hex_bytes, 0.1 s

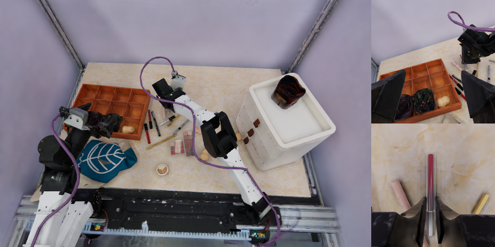R -63 873 619, 8 71 70, 95 16 -27, 14. L -283 602 392, 36 -11 92, 93 15 -35, 89. Camera 894, 1 87 50, 100 -1 0

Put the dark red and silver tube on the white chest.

84983F76B8417C17DDFFF80080080080080080001E
